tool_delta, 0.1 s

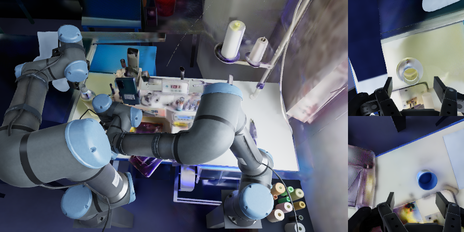R -278 988 463, 0 100 0, -90 0 43, 70. L -439 792 650, -24 97 8, 31 0 95, 69. Camera 1065, 1 86 51, 100 -1 0

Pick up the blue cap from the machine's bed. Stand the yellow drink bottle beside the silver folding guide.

R511530518500499499501 L500500500500500500501
